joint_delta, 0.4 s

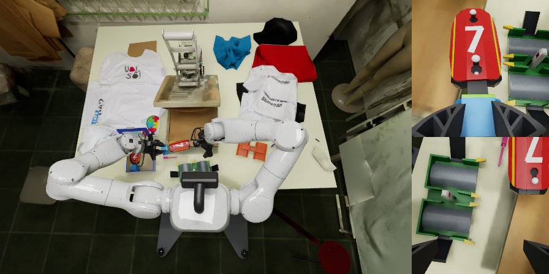R joints 34 -63 -40 -120 73 32 31, 284 3 252, -8 29 -95, 95 30 1, 77. L joints 108 29 -69 -121 -61 -6 -30, 291 230 202, 15 -59 -80, -97 -25 0, 30. Camera -15 -31 1343, 32 2 -95, 2 -100 -1

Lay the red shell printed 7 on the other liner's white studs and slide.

R509513493490494499505501 L500500500500500500500470
